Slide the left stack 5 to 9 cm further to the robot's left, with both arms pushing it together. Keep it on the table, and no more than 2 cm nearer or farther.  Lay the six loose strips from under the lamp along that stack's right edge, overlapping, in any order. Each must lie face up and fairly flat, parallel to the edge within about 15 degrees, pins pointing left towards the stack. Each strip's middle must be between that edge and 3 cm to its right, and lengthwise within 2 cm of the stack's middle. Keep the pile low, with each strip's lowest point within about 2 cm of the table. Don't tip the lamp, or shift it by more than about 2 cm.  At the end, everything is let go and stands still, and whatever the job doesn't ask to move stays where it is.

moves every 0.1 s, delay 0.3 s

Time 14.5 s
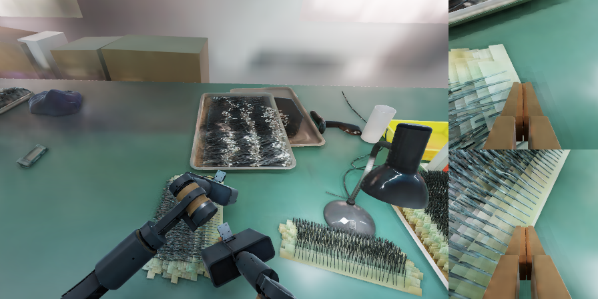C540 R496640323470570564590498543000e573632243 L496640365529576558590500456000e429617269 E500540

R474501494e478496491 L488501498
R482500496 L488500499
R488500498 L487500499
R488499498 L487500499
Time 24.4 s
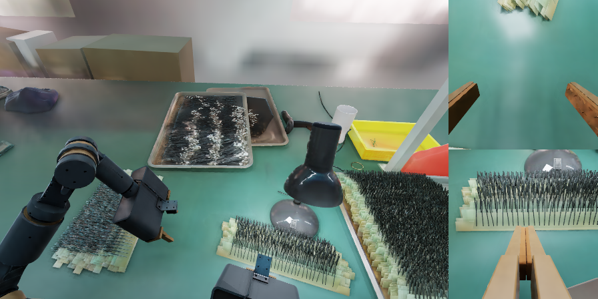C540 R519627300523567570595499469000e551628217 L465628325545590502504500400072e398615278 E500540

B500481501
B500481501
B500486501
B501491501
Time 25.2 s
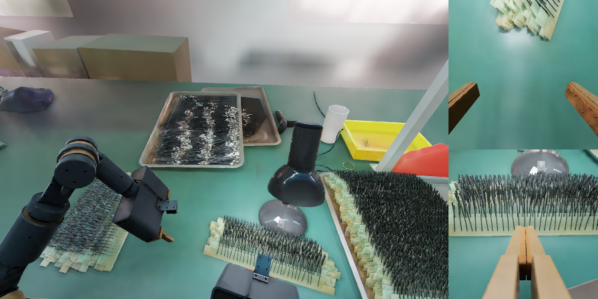C540 R519627300523567570595499469000e551628217 L465628325545590502504500400072e398615278 E500540

R504507500
R508513501499500501500
R510522502
R511529502500499500500
R508525501
R503519500
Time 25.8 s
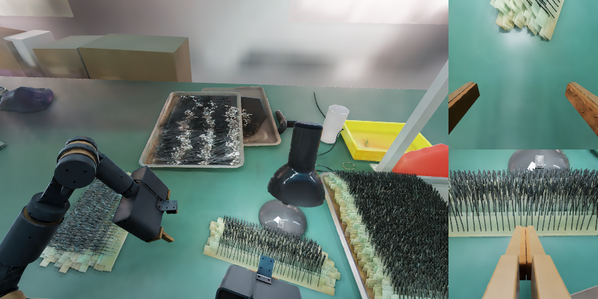C540 R521630300523568570595500469000e554630216 L465628325545590502504500400072e398615278 E500540

R501510500
R500502500
hold
hold
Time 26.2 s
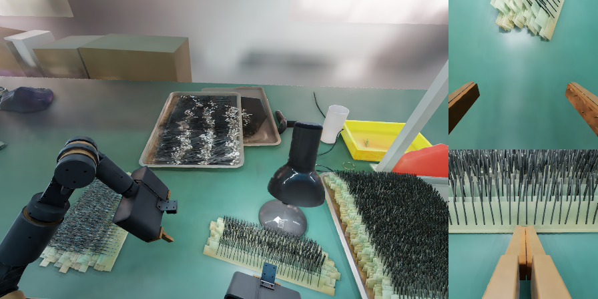C540 R523639301522568570595500470000e560633214 L465628325545590502504500400072e398615278 E500540

R500502500
R500503500
R500502500
R500503500
R500503500
R500502500
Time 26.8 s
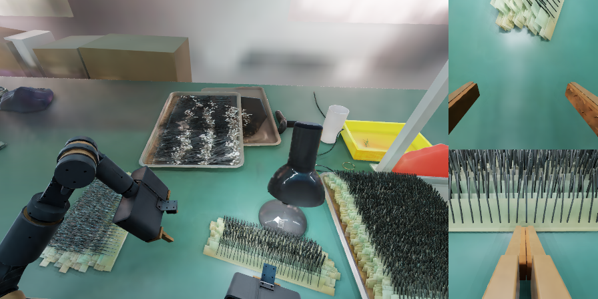C540 R523640301522568570595500470000e561633213 L465628325545590502504500400072e398615278 E500540

R500503500
R500500500
R500500500
R500500500
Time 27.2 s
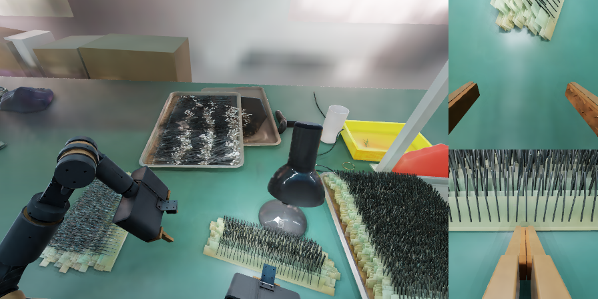C540 R523641301522568570595500470000e561634213 L465628325545590502504500400072e398615278 E500540

R500499499
hold
R501500503
R501499506
R502499506
R502499506
R502499506
R502499507
R502500507
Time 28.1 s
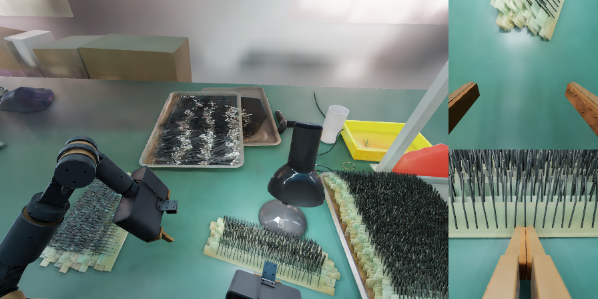C540 R524641303522568570595500470000e561634214 L465628325545590502504500400072e398615278 E500540

R502500506
R501500505
R501500504
R501500502
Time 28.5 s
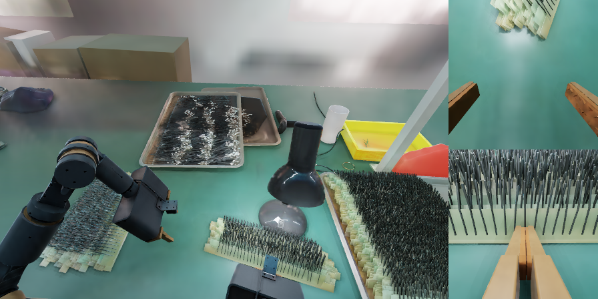C540 R525640306522568570595500470000e561634216 L465628325545590502504500400072e398615278 E500540

R500500501
R500496501
R500492501
R502486506
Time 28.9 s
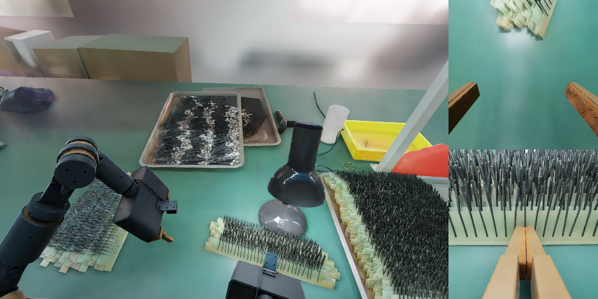C540 R525640307522568570595500470000e561633218 L465628325545590502504500400072e398615278 E500540

R503481511
R503485513
R503491512
R503494512
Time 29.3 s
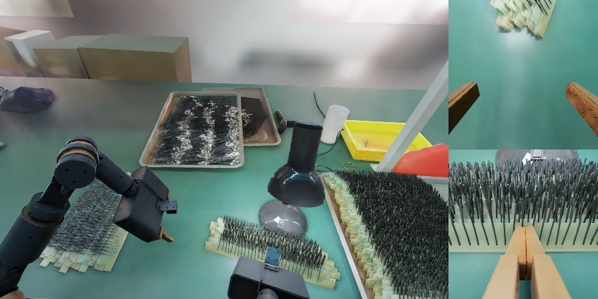C540 R526636309523568570595499470000e560633220 L465628325545590502504500400072e398615278 E500540

R503494512
R503495509
R503497510
R504498512
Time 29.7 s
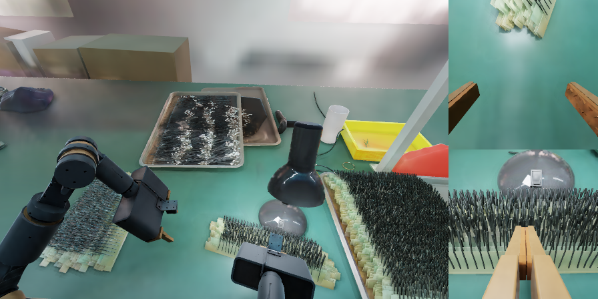C540 R528632314522568570595499470000e558631225 L465628325545590502504500400072e398615278 E500540

R504498513
R502499508
R502502505
R502504506
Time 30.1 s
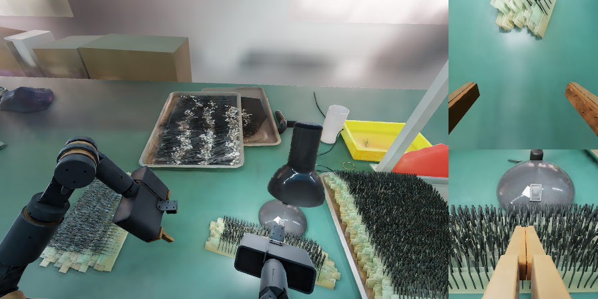C540 R530631319523568570595499470000e558631228 L465628325545590502504500400072e398615278 E500540

R501505503
R499505499
R499504497
R499504497
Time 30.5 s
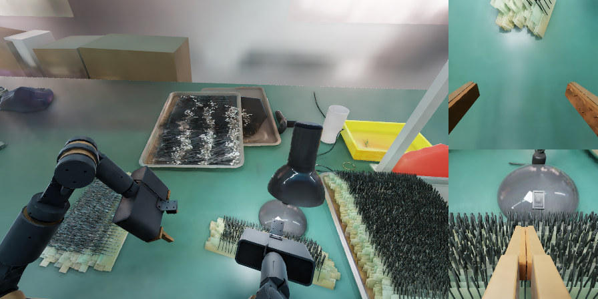C540 R530631321522568570595500470000e559631230 L465628325545590502504500400072e398615278 E500540

R499504497
R499505497
R499505496
R499504496
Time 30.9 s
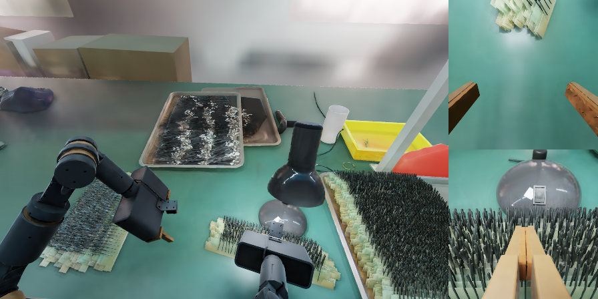C540 R529633321522568570595500470000e559631229 L465628325545590502504500400072e398615278 E500540

R498504496
R498505496
R499505496
R499504496
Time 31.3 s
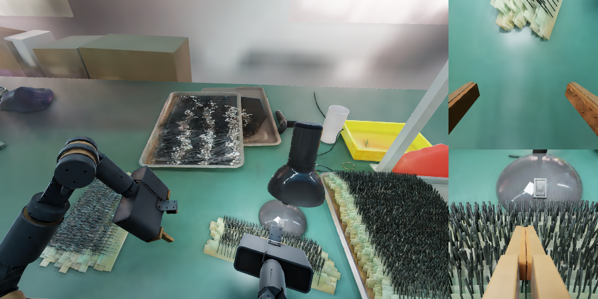C540 R529634319522568570595500470000e560632227 L465628325545590502504500400072e398615278 E500540

R499505496
R499505496
R499505496
R499504496
